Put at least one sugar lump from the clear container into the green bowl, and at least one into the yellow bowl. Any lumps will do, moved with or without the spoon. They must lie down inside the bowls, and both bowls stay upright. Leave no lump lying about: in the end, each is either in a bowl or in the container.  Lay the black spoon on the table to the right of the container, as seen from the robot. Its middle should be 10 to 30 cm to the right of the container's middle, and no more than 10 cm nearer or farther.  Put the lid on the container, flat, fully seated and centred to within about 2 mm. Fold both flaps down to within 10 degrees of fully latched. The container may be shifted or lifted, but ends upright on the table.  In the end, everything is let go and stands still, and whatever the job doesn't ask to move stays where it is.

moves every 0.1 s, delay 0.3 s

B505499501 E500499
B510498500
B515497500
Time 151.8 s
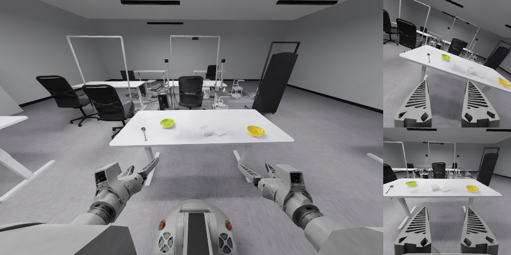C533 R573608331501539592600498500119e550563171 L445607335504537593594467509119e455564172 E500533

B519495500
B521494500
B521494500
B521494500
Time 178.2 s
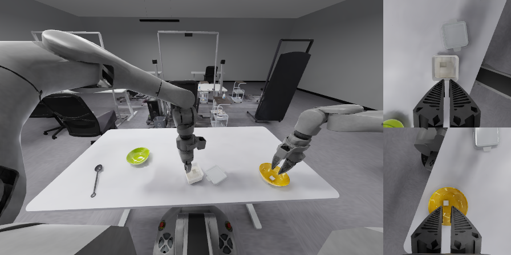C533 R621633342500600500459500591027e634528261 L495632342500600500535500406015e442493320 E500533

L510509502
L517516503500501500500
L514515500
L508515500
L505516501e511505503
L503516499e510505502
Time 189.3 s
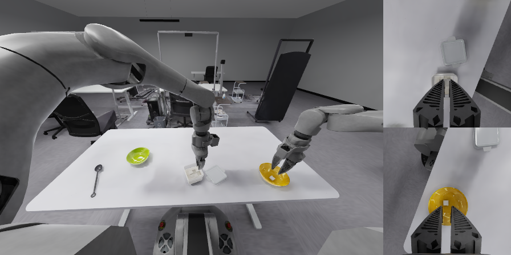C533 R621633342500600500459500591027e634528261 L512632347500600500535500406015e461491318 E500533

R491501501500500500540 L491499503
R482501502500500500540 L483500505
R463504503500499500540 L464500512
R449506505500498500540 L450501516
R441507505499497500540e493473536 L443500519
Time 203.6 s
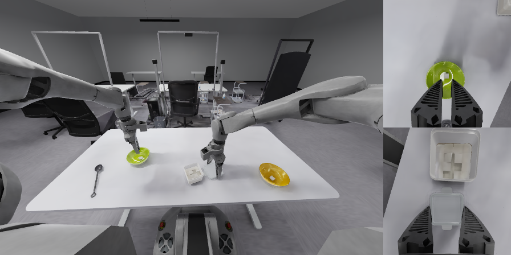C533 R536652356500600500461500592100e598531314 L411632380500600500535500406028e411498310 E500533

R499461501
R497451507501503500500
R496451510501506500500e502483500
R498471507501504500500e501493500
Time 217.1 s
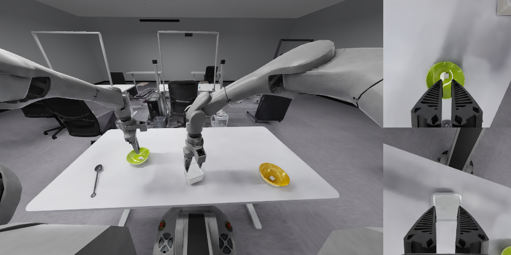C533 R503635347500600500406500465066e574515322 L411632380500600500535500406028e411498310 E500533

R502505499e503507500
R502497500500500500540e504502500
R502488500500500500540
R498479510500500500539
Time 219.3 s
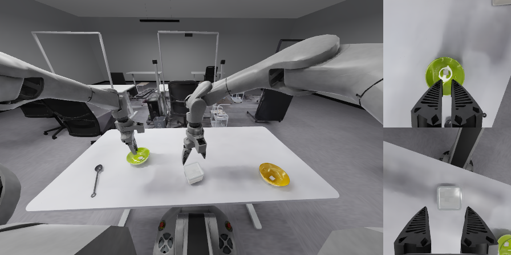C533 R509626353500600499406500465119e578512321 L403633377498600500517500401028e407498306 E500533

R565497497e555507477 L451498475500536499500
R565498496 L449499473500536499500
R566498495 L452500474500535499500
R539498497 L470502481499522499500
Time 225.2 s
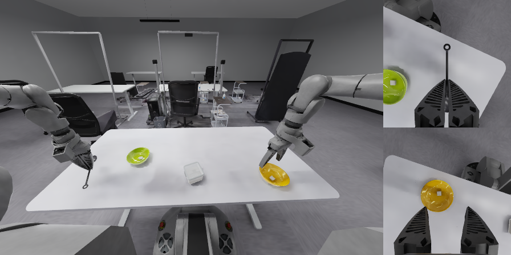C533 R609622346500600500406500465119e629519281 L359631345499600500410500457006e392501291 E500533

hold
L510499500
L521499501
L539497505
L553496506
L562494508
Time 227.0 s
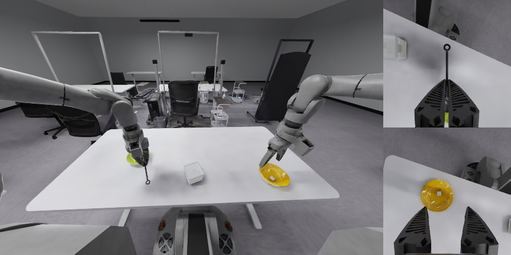C533 R609622346500600500406500465119e629519281 L446625348501600500410501456006e401490296 E500533

L564502501
L564503501
L564504502
L564505502e546510525
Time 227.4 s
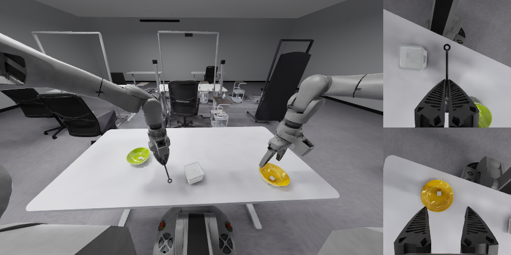C533 R609622346500600500406500465119e629519281 L469624348501600500410501457006e415487306 E500533

L564505501e547512522
L563508499
L564507501
L565507501
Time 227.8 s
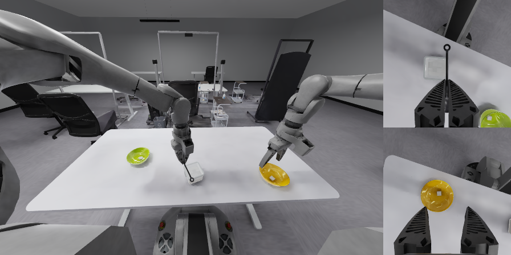C533 R609622346500600500406500465119e629519281 L496624349501600500410501457006e434489316 E500533

L566507501
L566508500
L566509499
L552523498
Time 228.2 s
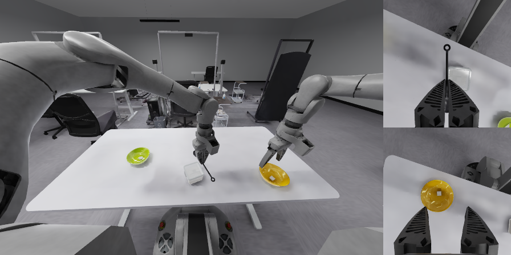C533 R609622346500600500406500465119e629519281 L523625350500600500410500457006e455495320 E500533

L538537497
L519546496e528531496
L508549496e518530498
L503536496
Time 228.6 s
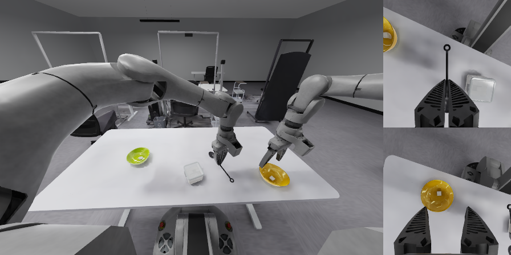C533 R609622346500600500406500465119e629519281 L543633351500600500410500456006e474505319 E500533

L502524497
L501515499
L501511500
L501506500500500499525
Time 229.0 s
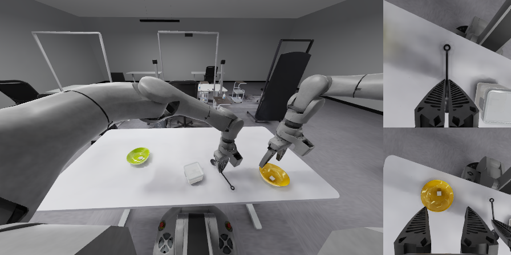C533 R609622346500600500406500465119e629519281 L545647350500600500410500456006e480515318 E500533

L501503500501500499525
L500502501501500500515
L499501503
L499500503
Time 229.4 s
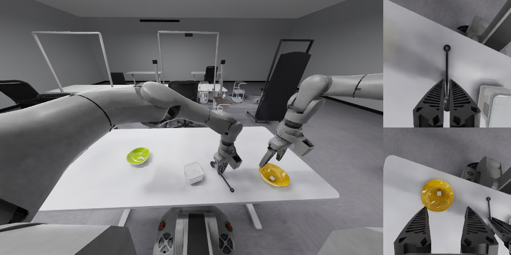C533 R609622346500600500406500465119e629519281 L546650349501600499410500457027e481517318 E500533

L499500502
L499500502
L499493502
L500485501
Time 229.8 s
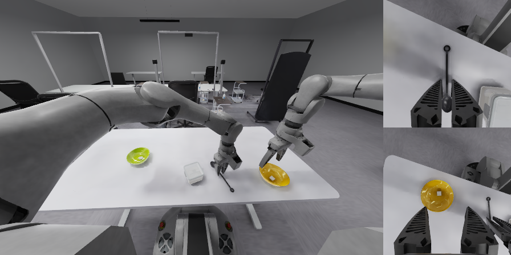C533 R609622346500600500406500465119e629519281 L545650350500600500410500457029e481516318 E500533

L501468501
L500456500
L500456502
L499461503
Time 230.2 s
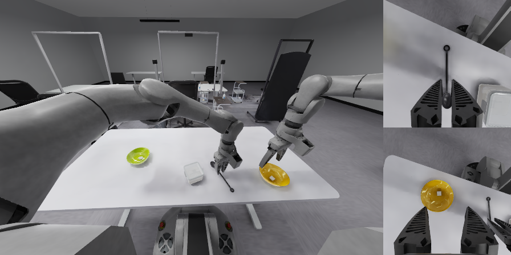C533 R609622346500600500406500465119e629519281 L545644350500600500410500457029e479512318 E500533

L500473502
L500482501
L500491499e503490496
L501496500e504494497
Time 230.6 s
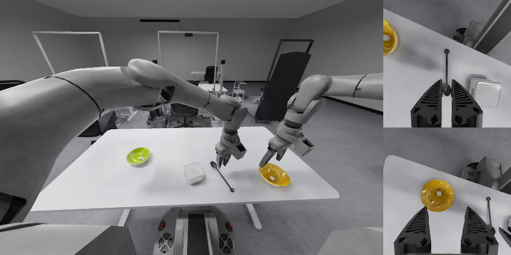C533 R609622346500600500406500465119e629519281 L545629350500600501410500457029e477504318 E500533

L502498500
L502499499
L502499499
L502499499
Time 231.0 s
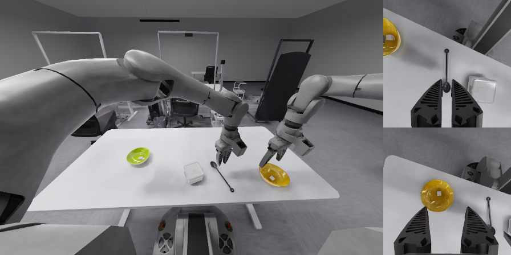C533 R609622346500600500406500465119e629519281 L545627350500600501410500456029e477501317 E500533

L502499499
L502499499
hold
hold
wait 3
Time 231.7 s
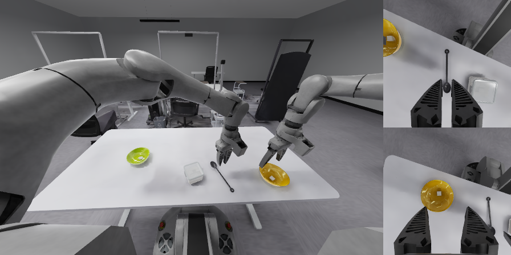C533 R609622346500600500406500465119e629519281 L545627350500600501410500457029e477501317 E500533

hold
hold
hold
hold
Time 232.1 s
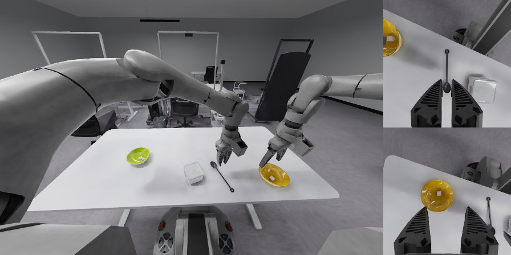C533 R609622346500600500406500465119e629519281 L545627350500600501410500456029e477501317 E500533

hold
hold
hold
hold
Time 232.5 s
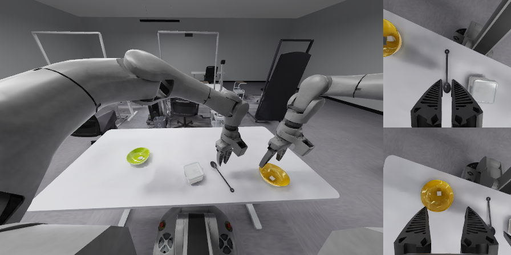C533 R609622346500600500406500465119e629519281 L545627350500600501410500457029e477501317 E500533

done
